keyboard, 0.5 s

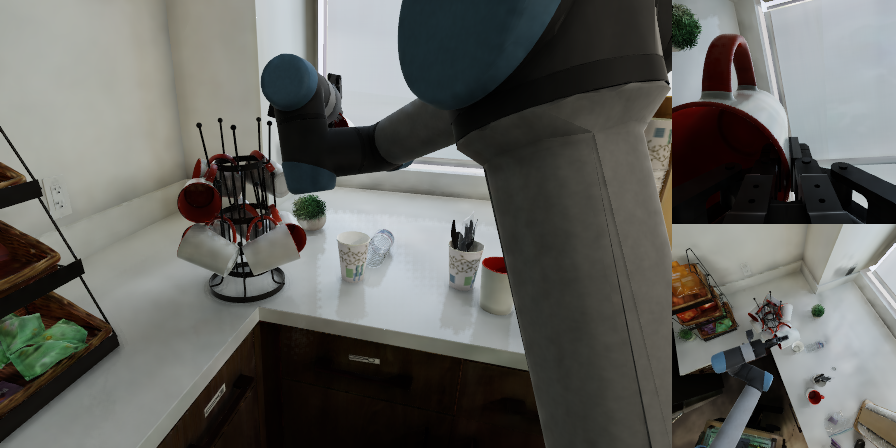R 1 84 867, 24 24 94, 23 -96 18, 5. Camera 515, 0 35 94, 100 -1 0

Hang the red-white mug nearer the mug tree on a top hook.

> a37 r8 w5 i1 x5
